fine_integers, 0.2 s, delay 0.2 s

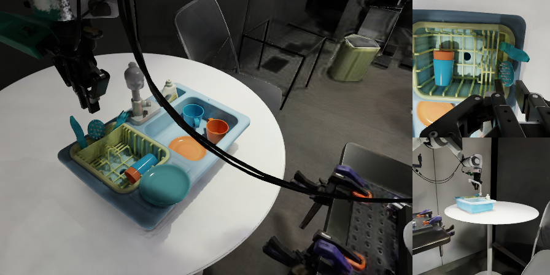R 724 163 192, -6 4 -100, 99 -8 -6, 17. Camera 338 432 524, 30 -66 -69, -87 -49 9
72383,16302,19173,-22591,-20762,227,1722

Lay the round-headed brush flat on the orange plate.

72945,15919,17777,-22990,-20714,637,1745
